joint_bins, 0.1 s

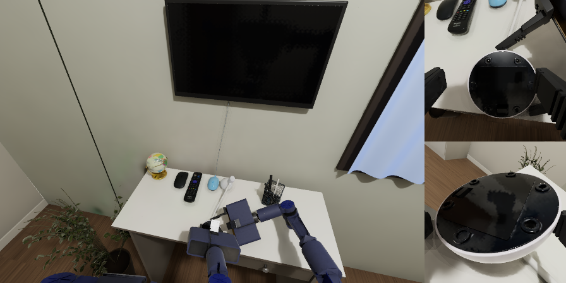R joints -70 94 92 -51 64 89 -138, 461 -35 45, -12 93 -35, 85 28 44, 82. L joints 47 101 5 -79 8 95 -81, 429 -9 110, 79 6 -61, -10 -97 -22, 61. Base. Camera 40 -3 783, 80 -2 -60, -2 -100 1

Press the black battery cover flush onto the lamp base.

127 128 128 127 128 130 129 255 127 127 127 126 128 130 129 255 128 128 128
